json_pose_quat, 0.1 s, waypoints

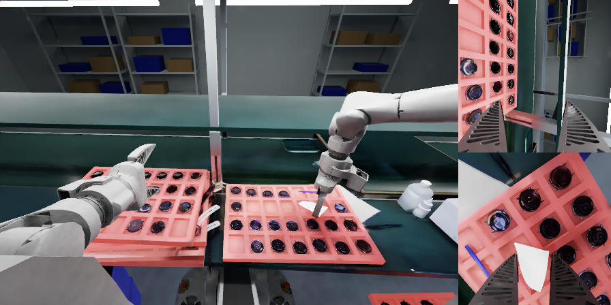R 235 -310 42, -1 0 -100, -82 57 1, 65. L 180 244 275, 93 -2 -37, 37 1 93, 119. Base. Camera -236 26 602, 84 0 -55, 0 -100 0
{"right": {"position": [0.235, -0.310, 0.042], "rotation": [0.004, 0.464, -0.886, -0.002], "gripper": 0.065}, "left": {"position": [0.180, 0.244, 0.275], "rotation": [0.405, 0.585, 0.584, 0.392], "gripper": 0.119}, "base": [0.000, 0.000, 0.000]}

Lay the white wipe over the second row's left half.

{"right": {"position": [0.241, -0.308, 0.042], "rotation": [-0.003, 0.465, -0.885, 0.002], "gripper": 0.066}, "left": {"position": [0.181, 0.244, 0.275]}, "base": [-0.001, 0.000, 0.000]}
